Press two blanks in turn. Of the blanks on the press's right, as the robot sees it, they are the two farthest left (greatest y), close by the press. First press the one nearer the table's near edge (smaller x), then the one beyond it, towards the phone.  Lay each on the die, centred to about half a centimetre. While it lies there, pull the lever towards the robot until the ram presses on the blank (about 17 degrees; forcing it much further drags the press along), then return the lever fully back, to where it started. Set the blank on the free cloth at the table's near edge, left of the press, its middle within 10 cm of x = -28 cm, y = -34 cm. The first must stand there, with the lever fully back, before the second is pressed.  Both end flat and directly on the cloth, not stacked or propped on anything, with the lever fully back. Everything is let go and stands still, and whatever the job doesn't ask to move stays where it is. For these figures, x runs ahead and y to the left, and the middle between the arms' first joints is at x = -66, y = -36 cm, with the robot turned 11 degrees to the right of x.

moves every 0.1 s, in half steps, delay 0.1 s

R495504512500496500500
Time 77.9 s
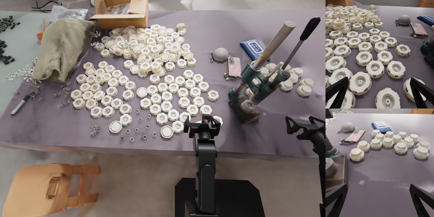C564 R647647308502538592600501497099e656657192 L538646311508537592600497493100e519657195

R491512524500490500500 L504502498
R479522557502478500495 L504502498
R470536582500470498500
R467550598498466498493
R463556604498462498500
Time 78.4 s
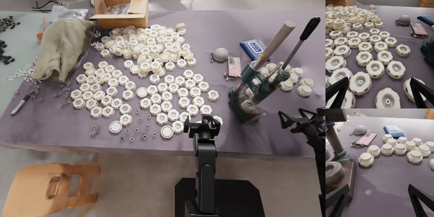C564 R641649319485534593599501516094e661655201 L538646311508537592600497493100e519657195

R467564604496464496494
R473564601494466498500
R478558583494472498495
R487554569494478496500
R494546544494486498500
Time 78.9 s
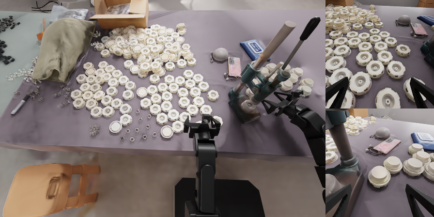C564 R630656342456531585589499546085e668647226 L538646311508537592600497493100e519657195

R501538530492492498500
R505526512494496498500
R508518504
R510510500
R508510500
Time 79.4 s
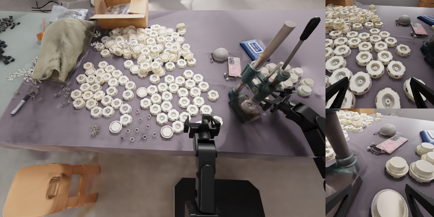C564 R628660347451533581586500551085e670643233 L538646311508537592600497493100e519657195

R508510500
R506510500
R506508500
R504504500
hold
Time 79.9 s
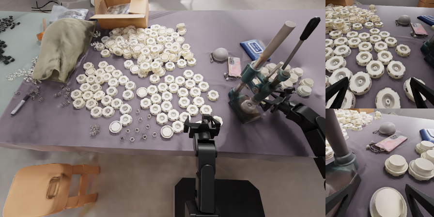C564 R629661347452534581586500551085e670643233 L538646311508537592600497493100e519657195

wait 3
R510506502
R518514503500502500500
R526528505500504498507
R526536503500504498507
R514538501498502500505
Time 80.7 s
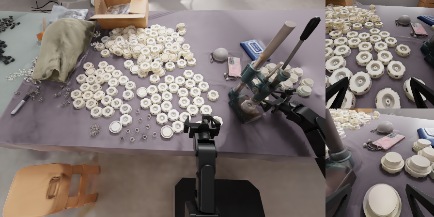C564 R632664348453532582586500550088e671642233 L538646311508537592600497493100e519657195

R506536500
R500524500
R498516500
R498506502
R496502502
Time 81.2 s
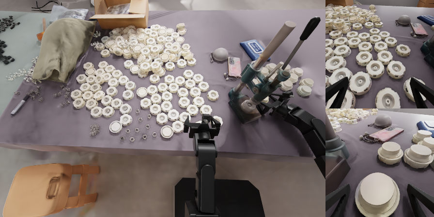C564 R634671347453533582587500550091e672642234 L538646311508537592600497493100e519657195

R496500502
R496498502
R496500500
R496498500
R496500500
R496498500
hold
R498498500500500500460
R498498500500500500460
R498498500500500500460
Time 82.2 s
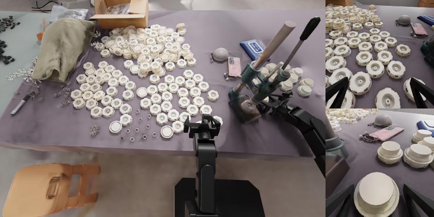C564 R634671348453534582587500550071e672642234 L538646311508537592600497493100e519657195

R498498500500500500460
R498498500500500500460
R498500500500500500460
R502486496 L508486502502502500500
R504472490 L518470505504504500500
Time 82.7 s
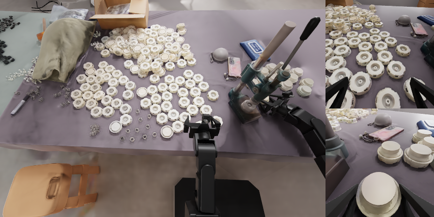C564 R634671348453534582587500550063e672642233 L538647311508538592600497493100e519657196

R507440470 L543428512508510498500
R510418449 L563384521514516497500
R504414418506500500490 L581346528524520495500
R497418400508500500490 L585344526524520495500
R465430394508498502490 L587348524520522495500
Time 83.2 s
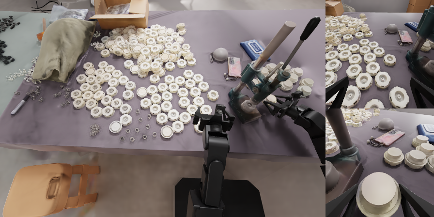C564 R633659336453537580587501550063e672646224 L549629314518534592598497482100e522657208

R445444397506500502490 L587348522520522495500
R428460417508498504490 L585346522522520495500
R413472432508496504490 L589352520520520493500e532456629
R428490465 L595360527518518491500e534444631
R439496487 L598368533518516495500
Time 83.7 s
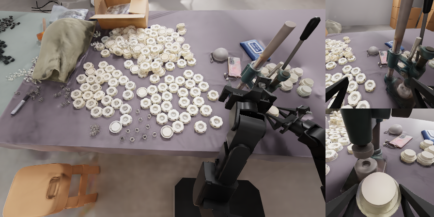C564 R621651317454535582587499550063e667653207 L570596320534522591594497466100e532650236

R462502508 L608396549512510493486
R475504515 L617418562506504492486
R489502515 L626454576498498490475e572430579
R494504508 L626476584496490490484e565428569
R496508500e496502500 L581500554496494502480e528452545
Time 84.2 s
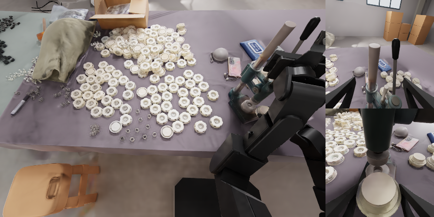C564 R614651318453534581586498551063e663654208 L595573333537510592593491464072e547636259

R496508500 L570510543492496498490
R496508500e496502500 L535504526498496498494e505474524
R496506500e496502500 L525502517e487472527
L537494524500496500500
L530498537500492498500
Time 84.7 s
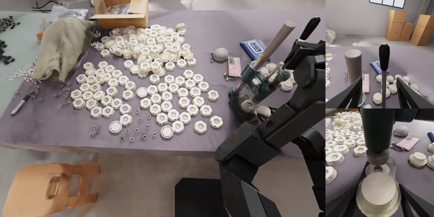C564 R614652318453534581586499551063e662654208 L607573340534512593594488468056e552627266

L541502530496496500500e509460530
L525500513e495472524
L508494510504498506500
L492500510
L490504508
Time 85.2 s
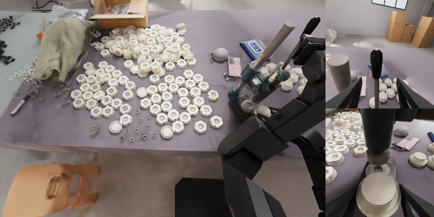C564 R614652318453534581586499550063e662654208 L614573343532511594594486469056e554622270

L492504508
L492502508
L492502506
L494500504
L496498502
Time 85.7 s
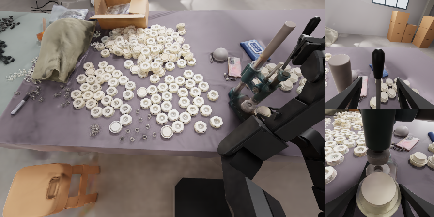C564 R614652318453534581586499550063e662654208 L613573344531512594595487470056e553622270

hold
hold
R492502508 L503496514
R487504519 L507496530
R485504521 L510500540e483464529
R493502518 L514504539e480458533
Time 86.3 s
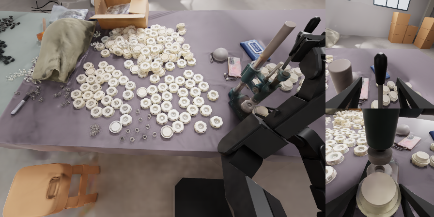C564 R612653319453534581586499551063e661654209 L613573348530511595595486471056e553620271

R498504510 L510502538500500506500
R500508506 L516510531
R497500512 L515512521
R493500518 L515508513e487474517
R487498527 L514498503e483472519
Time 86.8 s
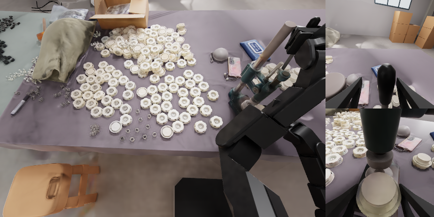C564 R611654322453533581586499551063e660654212 L614574356530513595595485472056e550614276

R484498533 L508492500504502506500
R482498535 L504502498
R482498535 L510508496
R487500527 L510508496e484484511
R491500522 L508508496e481480513
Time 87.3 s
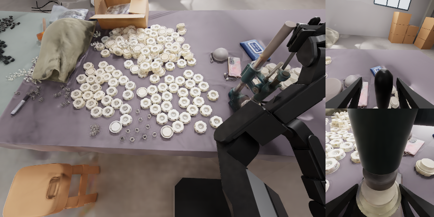C564 R606654329453534581586499551063e657653218 L615573357530512594595485471056e548610279

R497500514 L500494500504500504500
R498500508 L500492498
L504498498
hold
L504498498
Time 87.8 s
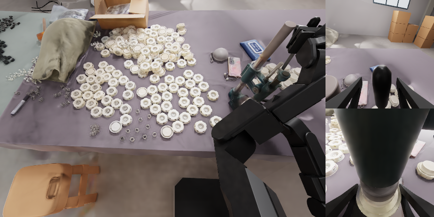C564 R605654331453534581586499551063e656653221 L616574357530512595595487471056e546609280

L504498498
L502498498
hold
hold
hold
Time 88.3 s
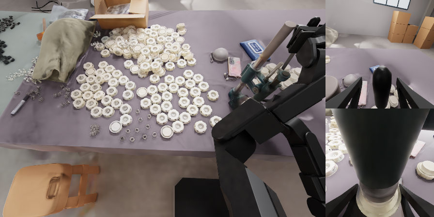C564 R606654331453534581586499551063e656653221 L616574357531512594595486471056e546608280

hold
hold
R502502500500500500515 L498500500500500502460
R502502500500500500515 L500500500500500502460
R502502500500500500514 L498498502500500500460
L494500502500500500475e490492504
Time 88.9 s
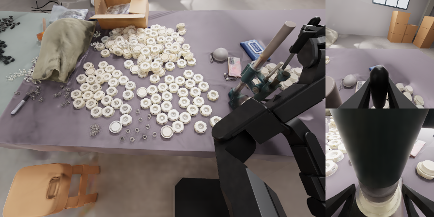C564 R606654331453534581586499550075e656653221 L616574356531512594595487470026e546608280

L498498492504500502476e488494505
L501496484510498504475
L508492464520500507490
L514490449526500509490
L517488437530502509490e484512497
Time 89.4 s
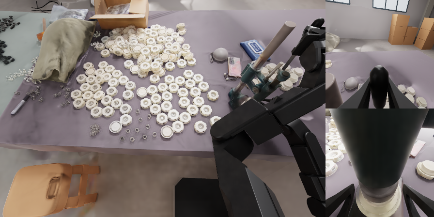C564 R606654331453534581586499550077e656653221 L618573353530506595595493471026e545608280

L519494437530502507490e484510497
L515498443526502507490
L516500449520504507490
L510502461514504503490
L506500468512502501490
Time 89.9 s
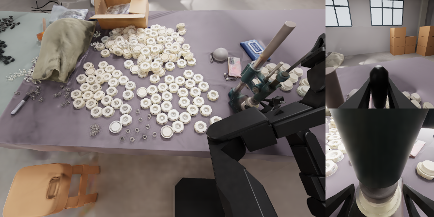C564 R606654331453534581586499550077e656653221 L621571342530488595595505470026e543610280

L505500476508502500490
L503500484
L501500486
L501500486
L501500486
L501500486
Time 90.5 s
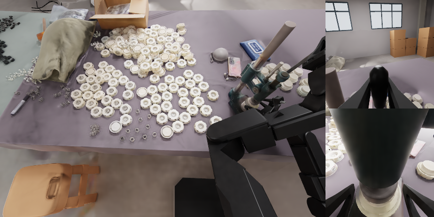C564 R606654331453534581586499550077e656653221 L622571339530484594595508471026e543610279

L501500488
L502500490
L502500490
L502500490
L502500490
L502500490
L502500490
L502500490
L502500490
L502500490
L496500502494502496490
L493500516488502493490
L486500539477502489490
L481502555469500489490
L475506567467496490490
